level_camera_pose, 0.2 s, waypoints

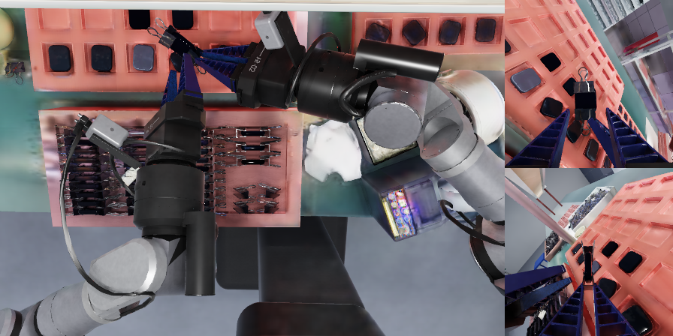R -74 591 33, -93 28 25, 38 64 67, 14. L -108 569 17, -4 47 88, 53 -73 42, 50. Camera 788, 0 97 -22, 100 0 0
R481648258407528525538564567014 L473642254496547588553427542050

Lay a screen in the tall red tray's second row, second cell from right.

R481647260408528526538565566000 L474643254496547588553427542050
